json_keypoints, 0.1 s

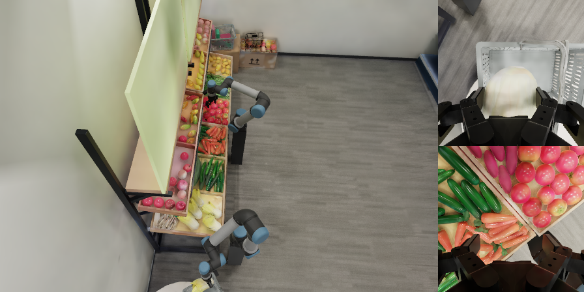R 303 -603 615, 0 -1 -100, -66 -75 1, 85. L 226 948 387, -8 13 -99, -52 84 15, 66. Camera 146 1296 2679, 2 -56 -83, -100 -5 1
{"right": {"points": [302.6, -601.4, 734.8, 337.5, -563.1, 614.5, 268.3, -642.0, 615.1]}, "left": {"points": [236.1, 932.8, 505.6, 204.0, 984.2, 393.6, 248.6, 912.3, 380.5]}}

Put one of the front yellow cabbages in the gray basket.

{"left": {"points": [246.4, 944.7, 481.4, 218.9, 981.6, 368.3, 243.5, 943.9, 359.3]}}
